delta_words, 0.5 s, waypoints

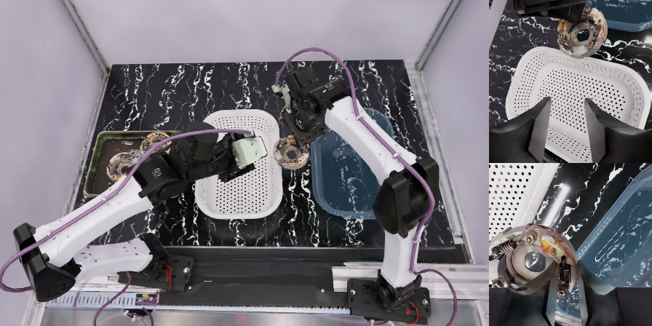R 122 804 497, -16 94 31, 85 -3 52, 21. L -30 711 405, 72 49 49, 33 37 -87, 40. Camera 973, -4 88 48, 100 4 0

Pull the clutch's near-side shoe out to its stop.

R left 34 up 31 near 5 tipaway 3 ccw 11 tipleft 4 close 21 L right 64 down 20 away 2 tipright 1 open 1
